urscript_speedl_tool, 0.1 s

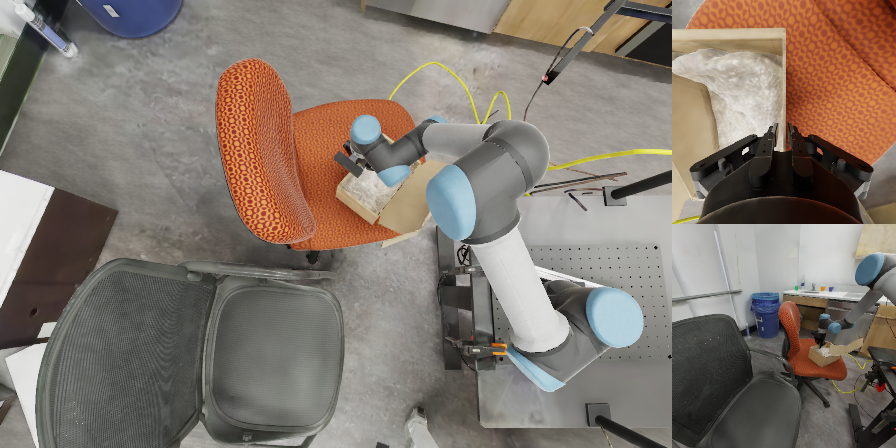R 74 1288 395, 1 100 0, -78 1 63, 17. Camera 1868, 0 99 15, 100 0 0

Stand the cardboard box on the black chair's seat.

speedl(in_tool([0.000, 0.000, 0.000, 0.00, 0.00, 0.00]), a=5)
rq_move(205)
